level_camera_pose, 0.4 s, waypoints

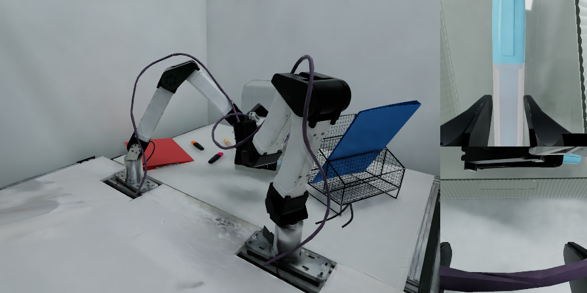R 133 404 896, 35 28 90, 93 0 -36, 83. L 206 467 1034, 71 70 6, -41 49 -77, 21. Camera 516, 0 37 93, 100 0 0
R533601474535528590593500464083 L552617509571570506459549423021

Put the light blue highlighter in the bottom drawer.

R533601474534528590593500464084 L552617509572570506459549423006
